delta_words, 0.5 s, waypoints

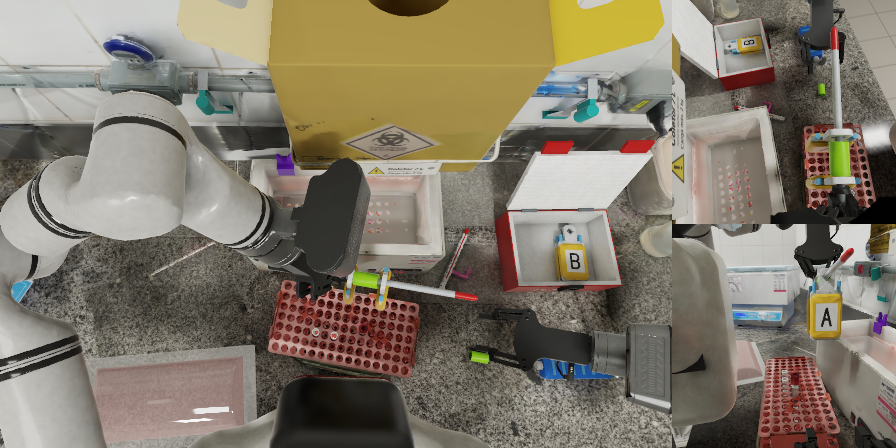R 233 668 26, -90 39 19, 20 -1 98, 41. L -3 549 97, 39 92 -8, -21 0 -98, 8. Camera 845, 0 96 29, 100 0 0

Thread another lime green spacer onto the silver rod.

R right 43 down 62 near 24 tipnear 2 tipright 7 close 8 L right 0 tipaway 0 close 8
